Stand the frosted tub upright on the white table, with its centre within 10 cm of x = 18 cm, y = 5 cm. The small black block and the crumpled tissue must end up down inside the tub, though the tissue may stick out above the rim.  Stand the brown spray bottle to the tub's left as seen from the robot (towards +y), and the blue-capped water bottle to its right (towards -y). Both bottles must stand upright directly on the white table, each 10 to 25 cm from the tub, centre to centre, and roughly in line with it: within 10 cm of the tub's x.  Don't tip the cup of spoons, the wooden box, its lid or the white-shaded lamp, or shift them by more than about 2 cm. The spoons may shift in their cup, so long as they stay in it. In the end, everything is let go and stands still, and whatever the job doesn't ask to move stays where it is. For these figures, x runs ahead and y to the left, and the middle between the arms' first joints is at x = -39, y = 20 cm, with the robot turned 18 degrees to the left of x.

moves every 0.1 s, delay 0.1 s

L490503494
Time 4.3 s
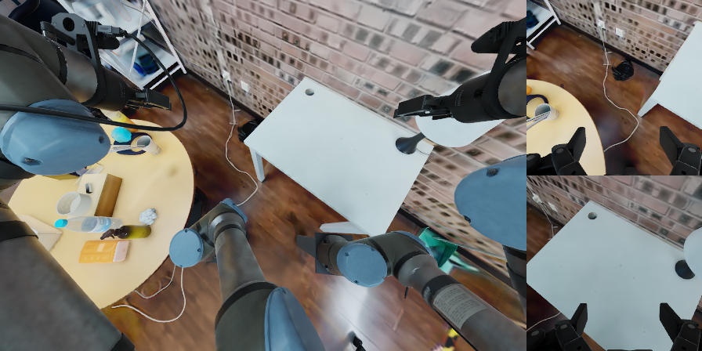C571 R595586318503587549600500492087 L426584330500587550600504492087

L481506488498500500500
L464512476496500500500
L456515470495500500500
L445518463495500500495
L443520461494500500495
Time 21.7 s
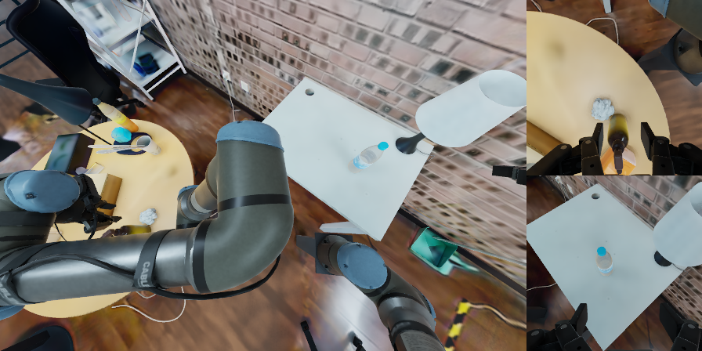C571 R633584282491587549599500517087 L370631261500600500561500420048

L449509462500504500500
L464505474500503501500
L474502481
L488500492
L494499496
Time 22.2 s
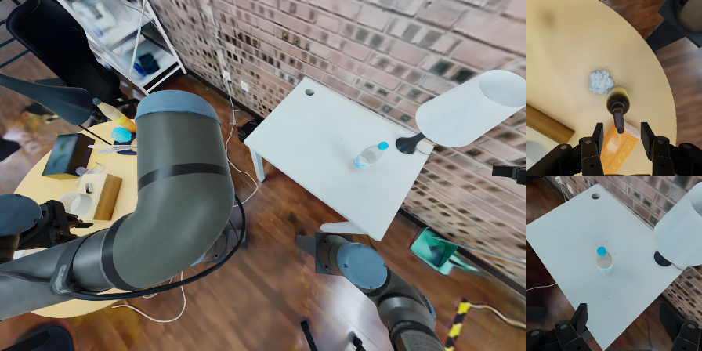C571 R633584282491587549599500517087 L352634247500600500557500418048

hold
hold
L498509500500497500500
L497519501500493500500
L497532501500490500500
L498535501500491500500
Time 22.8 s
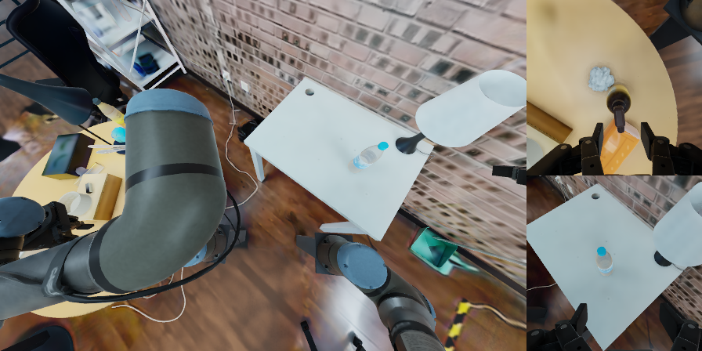C571 R633584282491587549599500517087 L351639247500600501561500421048

L499533501500495500500
L500527501
L500521500
L500517500
L500510500500500500460
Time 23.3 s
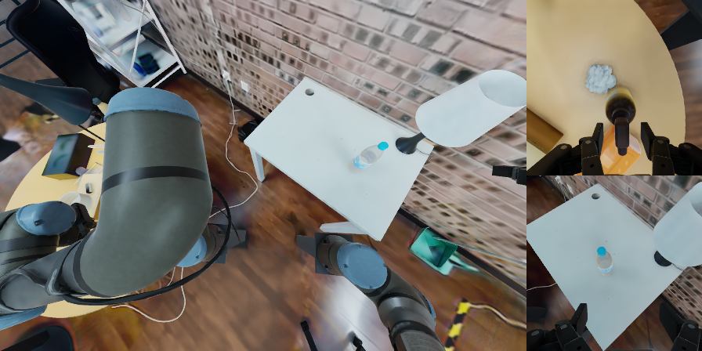C571 R633584282491587549599500517087 L350651247500600501566500424048

L500504500500499500460
L500500500500499500460
L500500499500500500475
L500500499500500500488
L500500500500500500488
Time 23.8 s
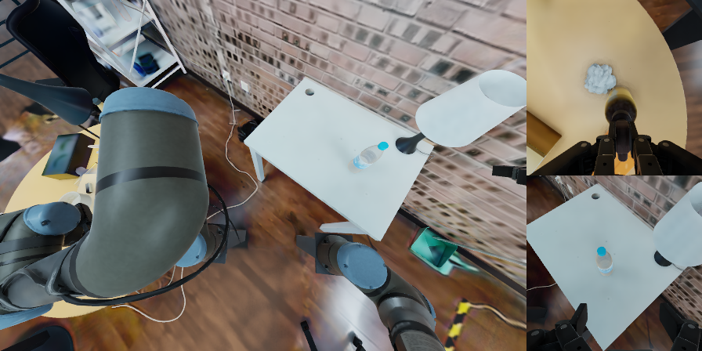C571 R633584282491587549599500517087 L350653247500600501566501425017

L500500500500500500488
hold
hold
hold
hold
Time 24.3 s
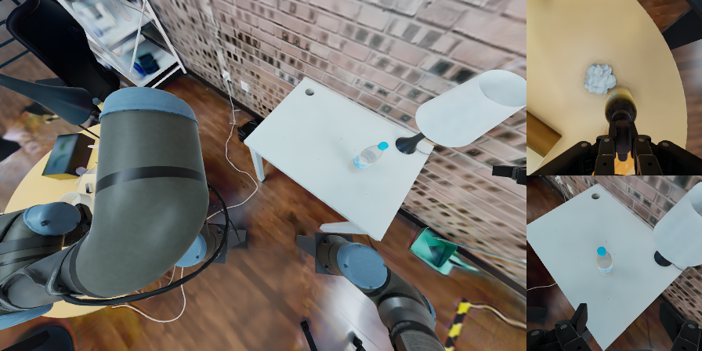C571 R633584282491587549599500517087 L350653247500600501566501425017

L500491500
L500482500
L499473500
L500471500
L500480500
L500491500
